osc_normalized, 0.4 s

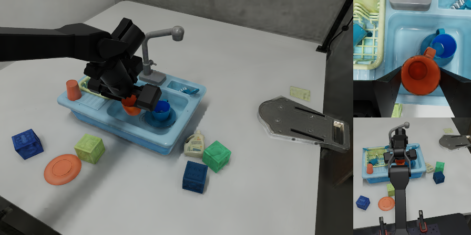R 576 -53 125, 37 3 -93, 4 -100 -1, 52. Camera 204 -360 569, 62 28 -73, 43 -90 2

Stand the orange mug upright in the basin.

[-0.002, -0.002, -0.043, 0.000, 0.000, 0.000, -0.07]
